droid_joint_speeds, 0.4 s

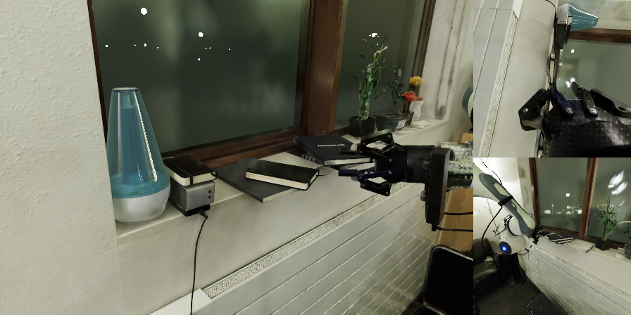R joints -24 10 25 -138 148 127 -80, 647 96 60, 89 44 -11, 6 12 99, 44. Camera 317 683 278, 72 -62 -31, -65 -76 0

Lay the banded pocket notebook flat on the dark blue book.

[0.01, 0.18, 0.01, 0.01, 0.19, -0.20, -0.14, 0.50]
